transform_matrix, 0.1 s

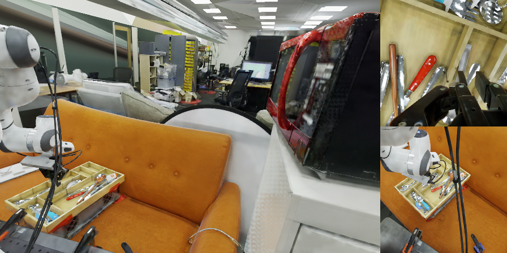R 472 315 212, -4 4 -100, -13 99 5, 18. Camera -134 -465 838, 92 19 -35, 22 -97 6
matrix: -0.990 -0.134 -0.040 0.472 -0.135 0.990 0.042 0.315 0.034 0.047 -0.998 0.212; gripper: 0.018

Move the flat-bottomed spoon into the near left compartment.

matrix: -0.995 0.083 -0.050 0.488 0.081 0.996 0.027 0.324 0.052 0.023 -0.998 0.204
